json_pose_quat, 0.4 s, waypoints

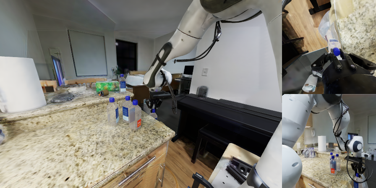R 567 -106 23, 0 0 -100, 33 94 -1, 31. Camera 98 362 363, 77 -56 -29, -58 -81 2
{"arm": {"position": [0.567, -0.106, 0.023], "rotation": [0.001, -0.169, -0.986, 0.002], "gripper": 0.031}}

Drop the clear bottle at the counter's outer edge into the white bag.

{"arm": {"position": [0.567, -0.106, 0.045], "gripper": 0.060}}
